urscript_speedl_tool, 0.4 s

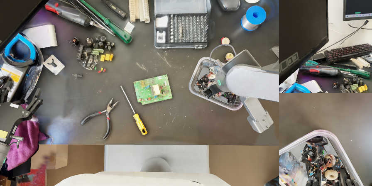R 159 816 138, -7 99 9, -81 0 -59, 34. L -335 700 112, 25 27 93, 97 1 -26, 70. Camera 855, -6 99 15, 100 6 0

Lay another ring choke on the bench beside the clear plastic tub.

speedl(in_tool([-0.001, 0.002, 0.000, 0.00, 0.01, 0.00]), a=5) # right
rq_move(200) # right
speedl(in_tool([0.000, 0.000, 0.000, 0.00, 0.00, 0.00]), a=5) # left
rq_move(0) # left
